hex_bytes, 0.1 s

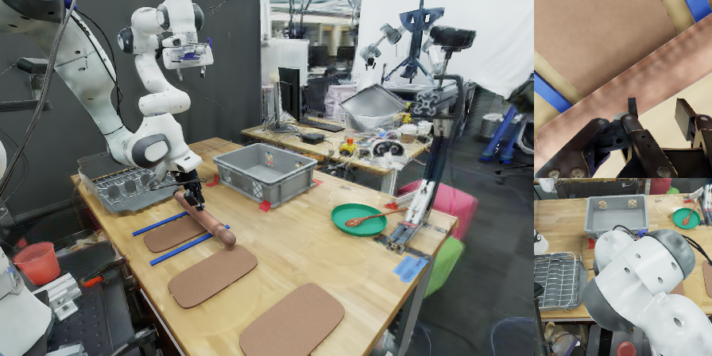R -260 477 806, 20 97 12, -9 -10 99, 41. Camera 546, -2 43 90, 100 5 0

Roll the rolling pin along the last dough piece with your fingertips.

7C682A80B800800800867
